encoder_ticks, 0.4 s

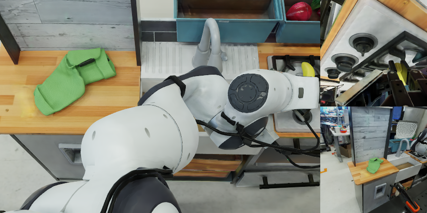R joints -14 96 -36 -53 57 176 -2, 659 -529 62, 38 -53 -76, 81 59 0, 11. Camera 230 -196 922, 41 0 -91, 0 -100 0
1890,3136,1641,1447,2692,4049,2029,11

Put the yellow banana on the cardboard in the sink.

1918,2992,1709,1278,2726,4082,1920,0
